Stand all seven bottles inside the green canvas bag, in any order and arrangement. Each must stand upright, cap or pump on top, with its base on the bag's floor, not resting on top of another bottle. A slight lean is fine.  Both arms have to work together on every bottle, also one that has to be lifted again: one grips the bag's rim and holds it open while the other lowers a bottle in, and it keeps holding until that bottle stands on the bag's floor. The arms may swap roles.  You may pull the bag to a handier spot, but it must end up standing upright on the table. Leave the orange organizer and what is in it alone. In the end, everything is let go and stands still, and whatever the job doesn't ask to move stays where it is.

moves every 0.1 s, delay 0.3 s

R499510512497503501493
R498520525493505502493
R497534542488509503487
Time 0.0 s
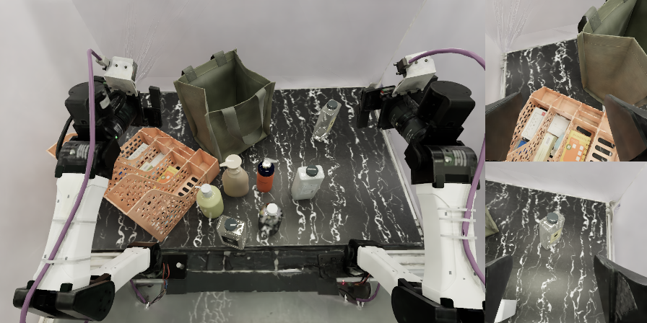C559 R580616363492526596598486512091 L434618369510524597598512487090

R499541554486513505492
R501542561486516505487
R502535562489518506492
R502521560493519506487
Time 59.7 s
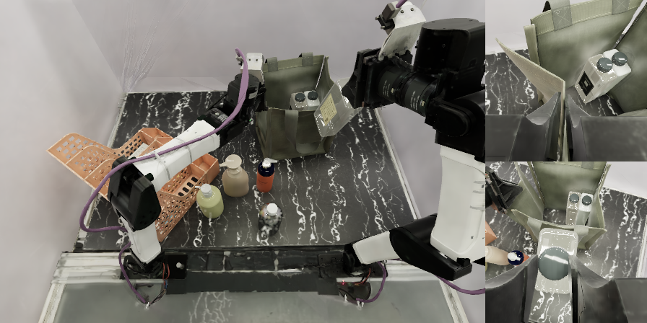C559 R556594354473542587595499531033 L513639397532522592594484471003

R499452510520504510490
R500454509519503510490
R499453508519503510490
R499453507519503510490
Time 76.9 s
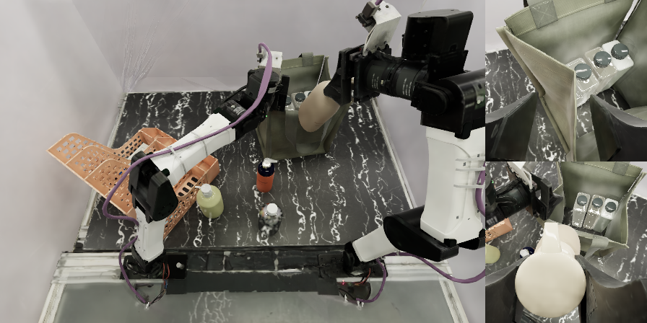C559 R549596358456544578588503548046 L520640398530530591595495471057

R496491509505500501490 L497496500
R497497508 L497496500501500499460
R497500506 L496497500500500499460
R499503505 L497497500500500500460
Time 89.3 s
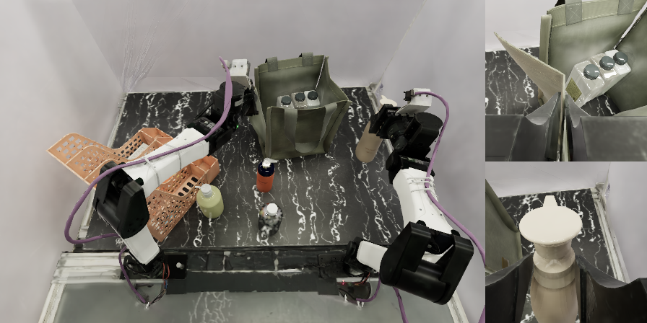C559 R605654384507518598600505492046 L507640395535518592592477470003

R513487509527505492490
R511480507526504492490
R509487502520504494490
R508493499515504495490
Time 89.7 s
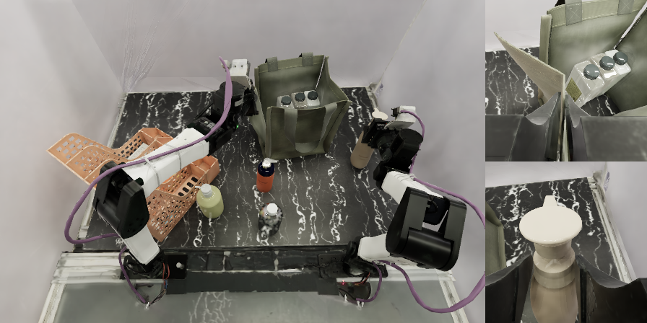C559 R608670388510512599599504490046 L507640395535518592592477470003

R507493497510504497490
R507493495507504498490
R507494495505504499490
R507494495505504499490
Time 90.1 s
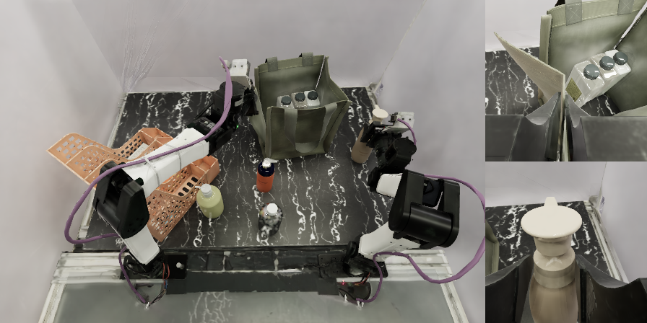C559 R609670390510498599599501490046 L507640395535518592592477470003

R507494495504504499490
R507494495504504499490
R506494496504503499490
R506494497503503499490
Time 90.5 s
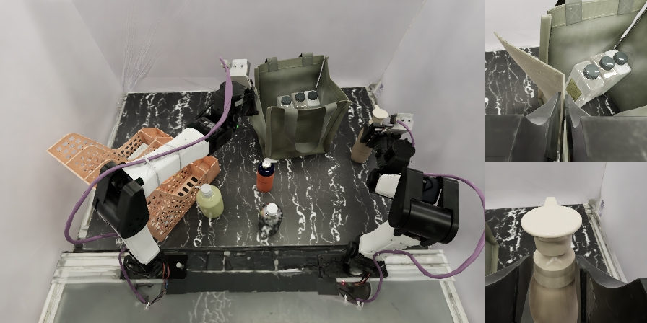C559 R609670390510495599599500490046 L507640395535518592592477470003

R505494498502502499490
R504494499
R503494500
R500494500
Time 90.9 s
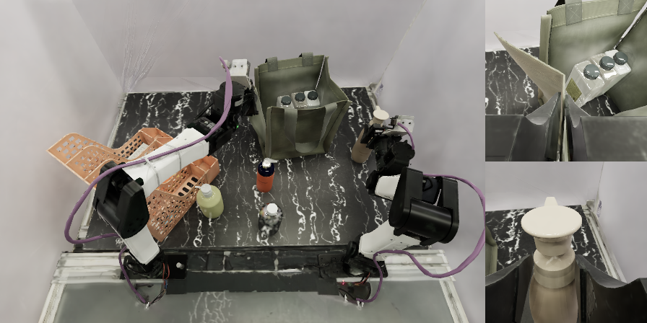C559 R609670389512494599599501488046 L507640395535518592592477470003

R499495500
R499495501
R499495501
R499495501
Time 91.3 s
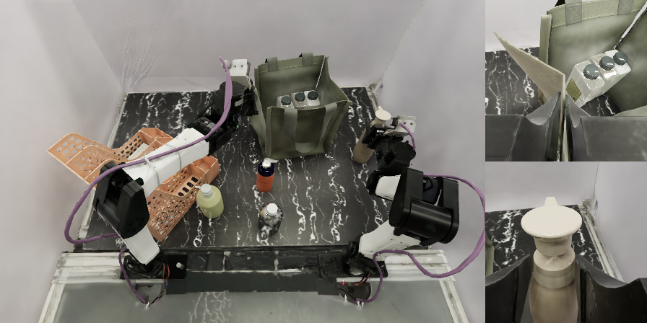C559 R611670389514493599599501486046 L507640395535518592592477470003

R499495501
R499495501
R499495501
R499495501
R499495501
R499495501
R499495501
R499496501
R499496501
R499498501506499500490
R499500501510499499490
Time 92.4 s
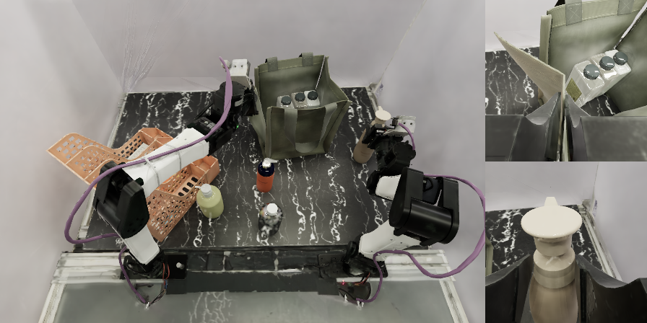C559 R611670389514494599599500486046 L507640395535518592592477470003

R499502501511499499490
R498505499510499500490
R497506497507499500490
R497508496506499501490
R497507497504499502490
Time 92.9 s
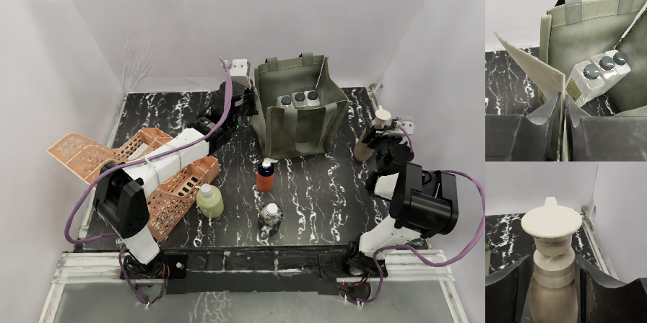C559 R611670390514488598599499486046 L507640395535518592592477470003

R497507496503499502490
R497507496502499503531
R497507496502499503531
R497507496502499503529
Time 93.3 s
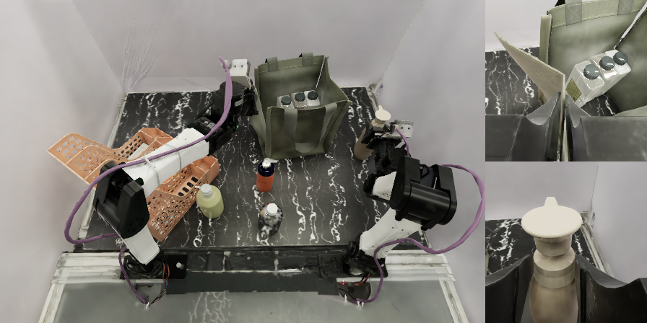C559 R611670390513484598599498486046 L507640395535518592592477470003

R497514496499499504500
R497518496497499504500
R497515497497499503500
R498506498
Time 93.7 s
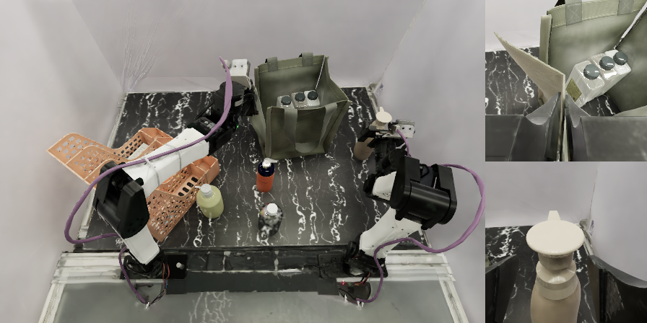C559 R611668390513479597599498486076 L507640395535518592592477470003

R499496500492500502500
R500492500483500502500
R501494501473500504500
R501503503464500505500
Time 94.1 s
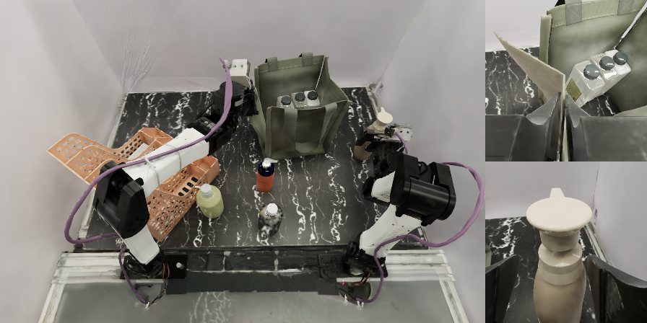C559 R611673389513483598599501487076 L507640395535518592592477470003

R501526504455500507500
R500547501447501510500
R498551496443500510500
R496543492443500509500
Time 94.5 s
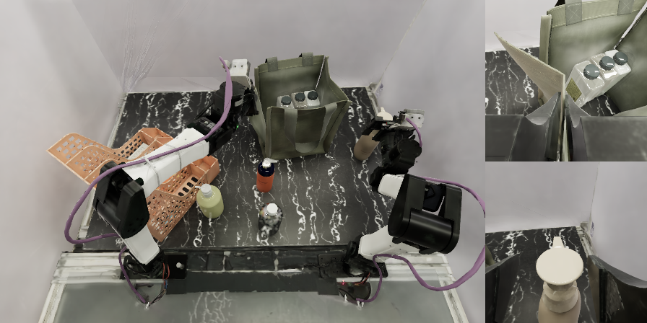C559 R611658390514485598599500486076 L507640395535518592592477470003

R495536487443500508500
R493535483442500508500
R491540479440500508500
R491547475438500509500
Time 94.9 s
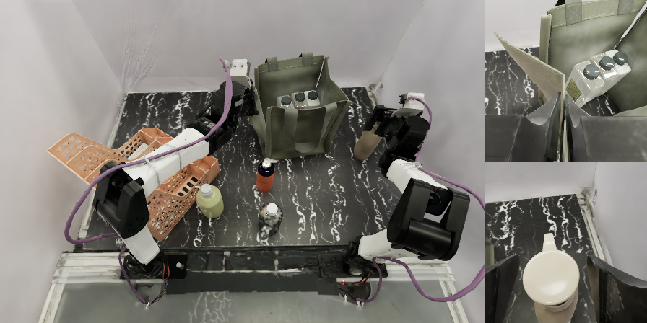C559 R613663394514515598599502486076 L507640395535518592592477470003

R490550470446499508500
R489545466455499506500
R488537463466499504500
R488529464475498503500
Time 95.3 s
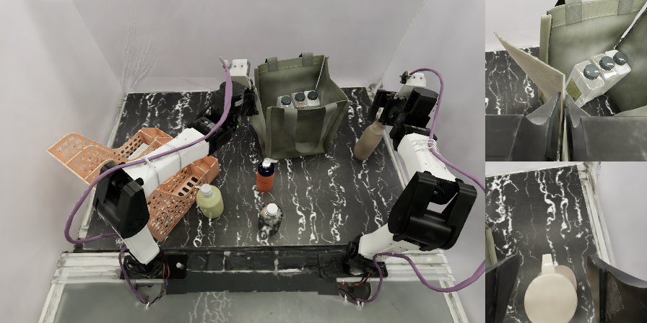C559 R614662398513539591599501485076 L507640395535518592592477470003

R489521470481498502500
R490515476485498501500
R492512479487498500500
R492510481488498500500
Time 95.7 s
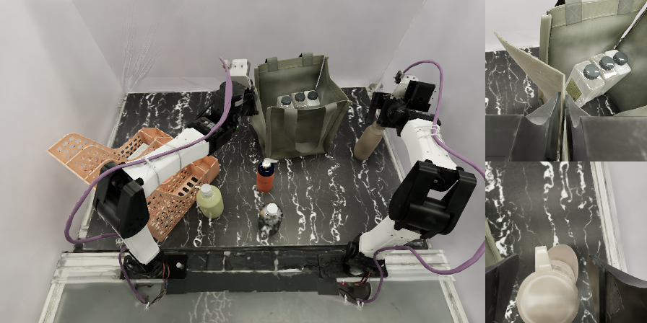C559 R614669395512561578599502484076 L507640395535518592592477470003

R493509482489498501500
R494509483490499502500
R495511485492500502500
R496510487493500502500
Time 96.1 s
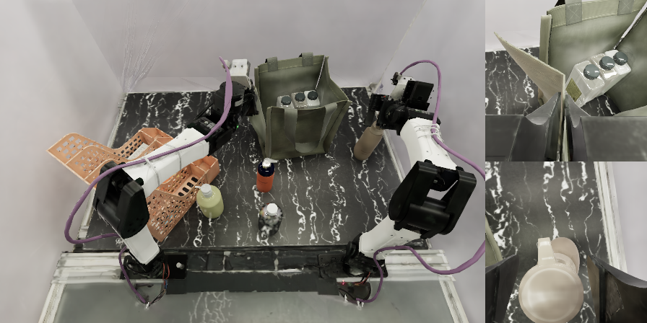C559 R613671393511565575599500485076 L507640395535518592592477470003

R497507491495500502500
R498505494497500502500
R499502497
hold
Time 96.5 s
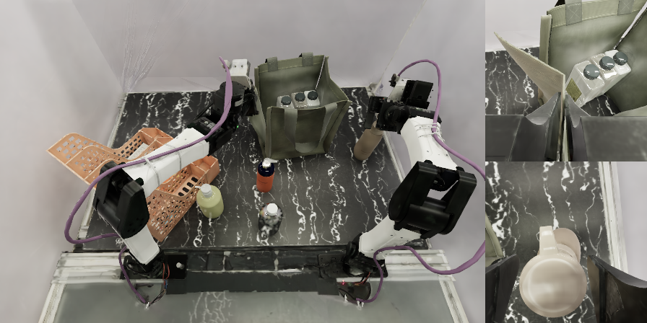C559 R612672390510570571599500486076 L507640395535518592592477470003

hold
hold
R500500501501495500500
R501501502500490500500
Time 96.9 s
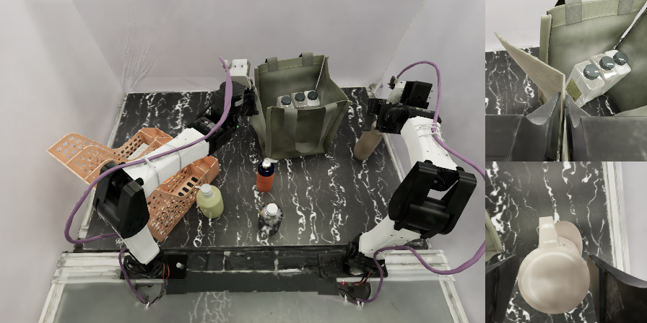C559 R611673389510572569599500486076 L507640395535518592592477470003

R501502502500485500500
R503503502500482500500
R502504503500486500500
R499505503499490501500
R497505502499494501500
R498503502500496501500
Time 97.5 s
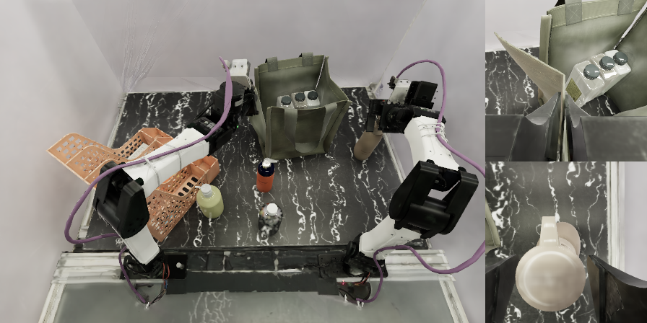C559 R612673389503571570600499496076 L507640395535518592592477470003

R499503503500497501460
R499503502500497502460
R500503502499498502460
R500503502499499501460
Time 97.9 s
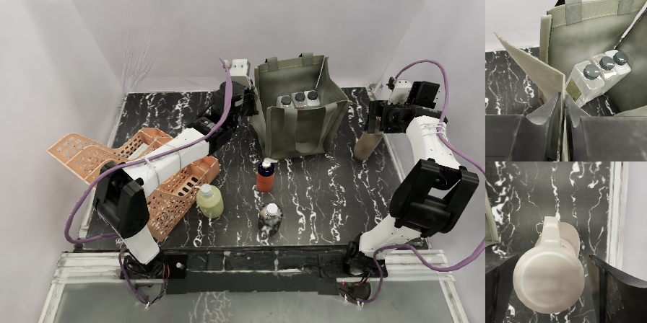C559 R612673389500571570600499502070 L507640395535518592592477470003

R500503502500500501460
R499503501500500501460
R500483505504500499490
R502463510508499498490
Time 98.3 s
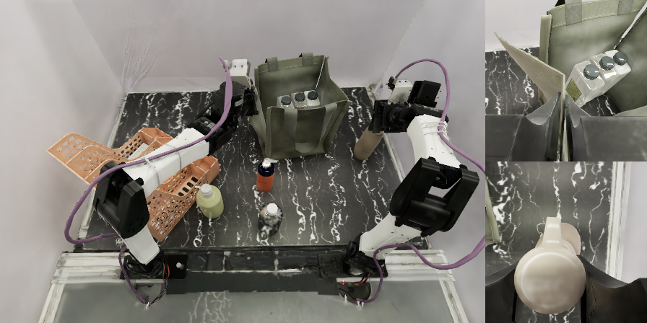C559 R612673389498572570600499504046 L507640395535518592592477470003

R498448504508498498490
R495434497509497498490
R489419486512496497490
R484412476514494497490
R478406465515493497490
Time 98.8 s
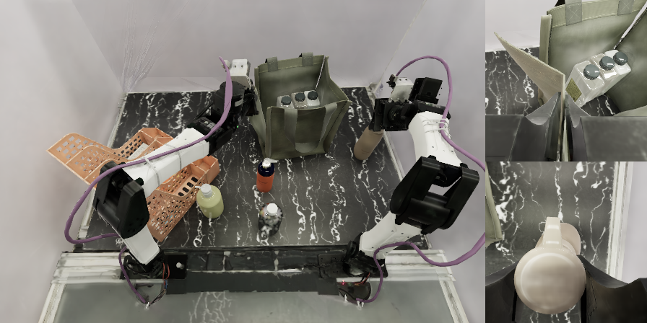C559 R611671389496573568600501504046 L507640395535518592592477470003

R475401460517492498490
R472402459518491498490
R469408458517490498490
R466415457516489499490
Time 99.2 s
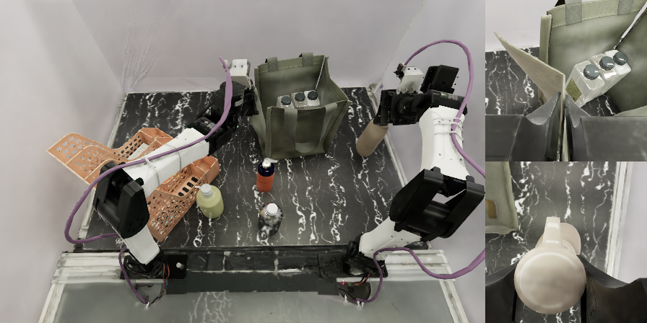C559 R608655383492571570600502509046 L507640395535518592592477470003

R464419457515489500490
R461420457516488500490
R459420457517488501490
R455420460518487501490
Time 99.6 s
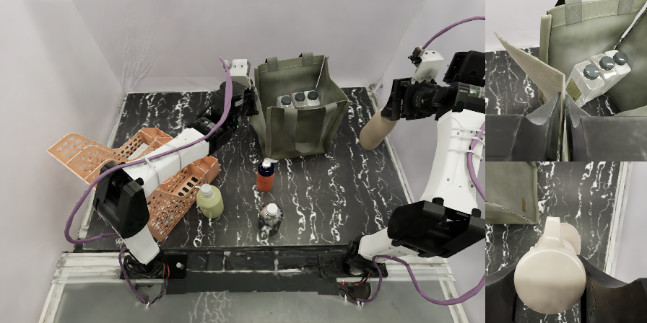C559 R601634373486564576599502517046 L507640395535518592592477470003

R450421461519486502490
R443425469519485503490
R437431477519484505490
R432443491517485507490
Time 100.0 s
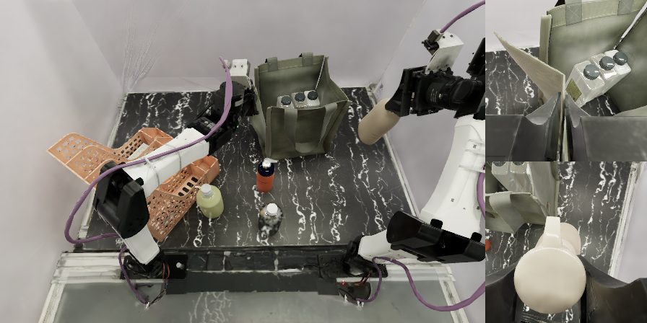C559 R592614363478556580597502525046 L507640395535518592592477470003

R432453502515486509490
R441463510514490508490
R454464516515496507490
R471463519517501506490
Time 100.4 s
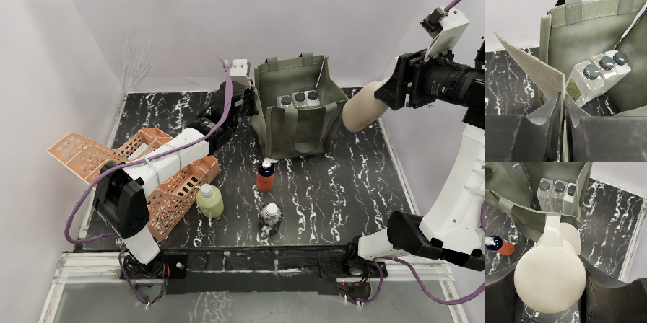C559 R573598356462544581590500543046 L507640395535518592592477470003

R482465520517503505490
R492468518516505504490
R498470514515505503490
R501470511514505503490
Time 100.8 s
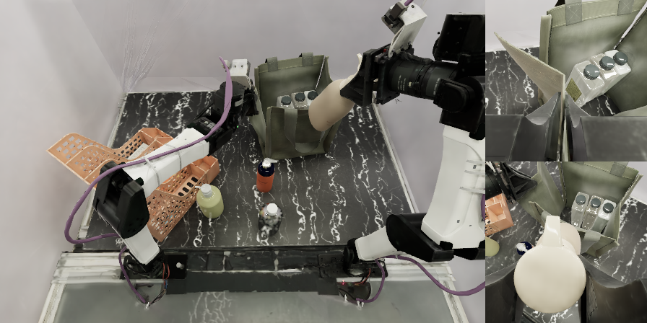C559 R556596357449542575584505554046 L507640395535518592592477470003

R501469508514504503490
R500469507514503503490
R500468505515503503490
R500467504516502503490
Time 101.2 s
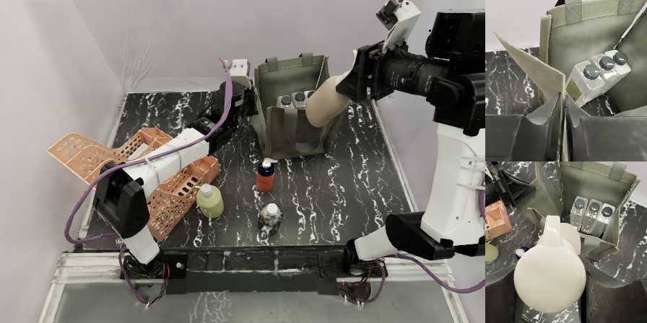C559 R555596359451541576585505552046 L507640395535518592592477470003

R500468503515502503490
R500472501513501502490
R500480501510500501490
R499487503507500500490
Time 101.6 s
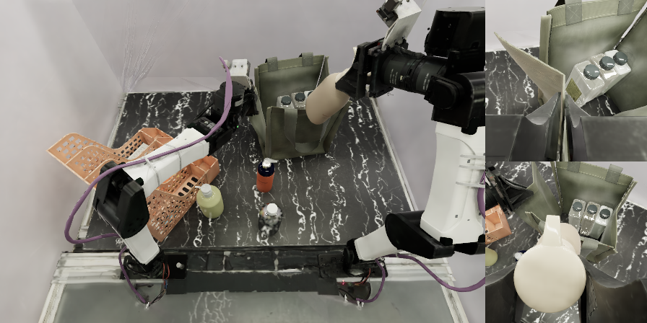C559 R555595361452539579586504551046 L507640395535518592592477470003

R499493504504500500490
R500498504
R500501503
R501503502
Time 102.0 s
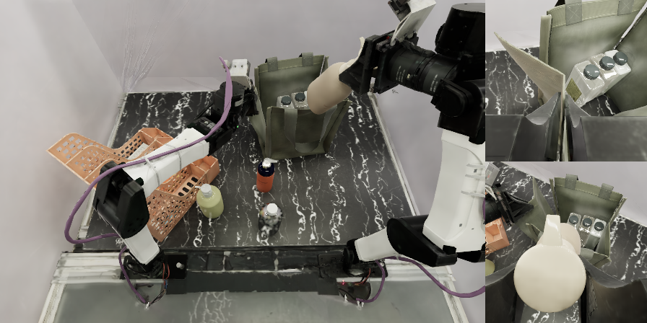C559 R555589360452531582586501550046 L507640395535518592592477470003

R501503502
R501503502
R500503501
R500503501
R500503501
R501503502
R500503501
R500503501
R499503501
R500502501
R500502500
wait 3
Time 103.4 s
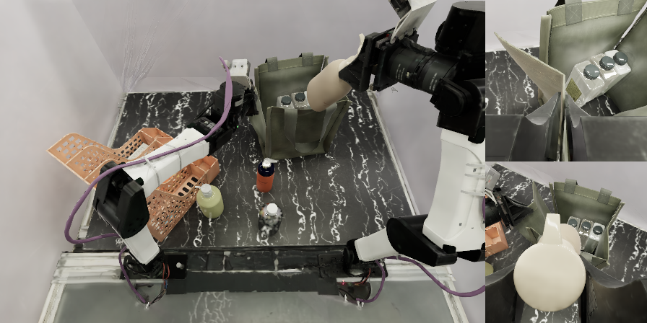C559 R554588361452529582586501550046 L507640395535518592592477470003

hold
R496502512
R492504526501500500490
R488508546
R483509561
R480516566501500500490
R477521564500501499490
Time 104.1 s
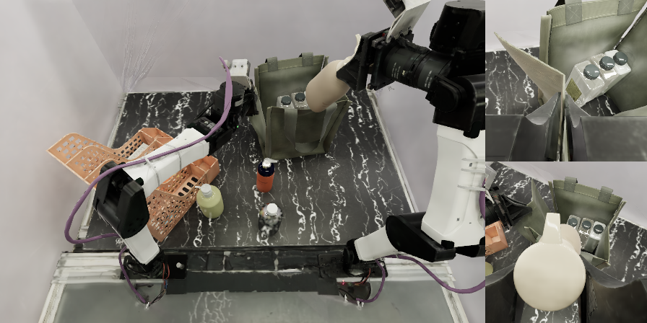C559 R553590364452532582586501551046 L507640395535518592592477470003

R472527551498501498490
R467528538497501497490
R463530524495501495490
R461536518492502494490
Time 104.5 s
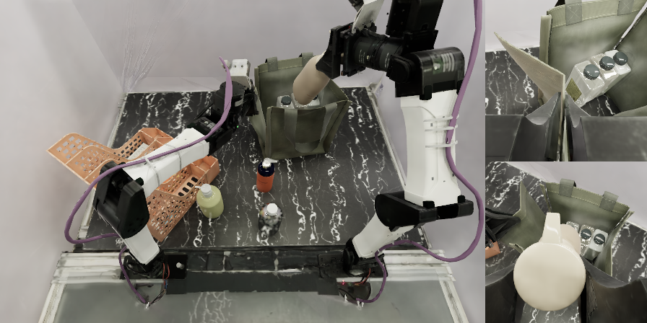C559 R547601383452539579586502551046 L507640395535518592592477470003

R465546515488503492490
R470551513486504492490
R481555511486505491490
R489557509486505491490
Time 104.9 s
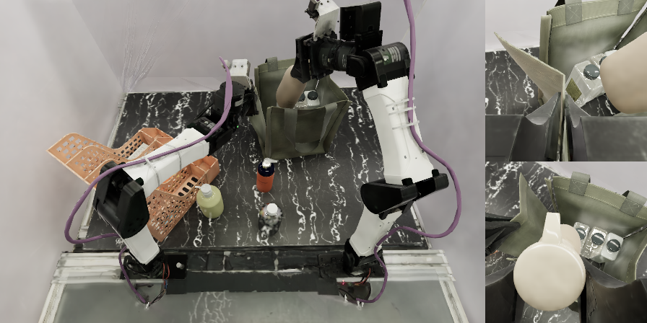C559 R533614391453549573584501554046 L507640395535518592592477470003

R497559507489505493490
R500566506491504494490
R501566507495503496490
R502550505
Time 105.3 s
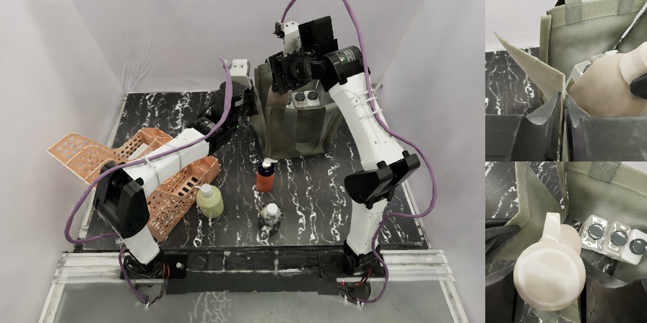C559 R524632395458562566584501553046 L507640395535518592592477470003

R499519509507502503490
R497498512509501505490
R495494515506500504490
R493494520505500504490
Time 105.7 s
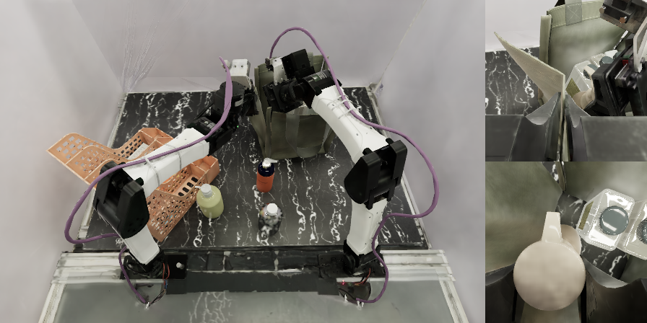C559 R525661398466574558586500551046 L507640395535518592592477470003

R491496527505499504490
R489498534505499504490
R489501535505499504490
R491501531505499504490
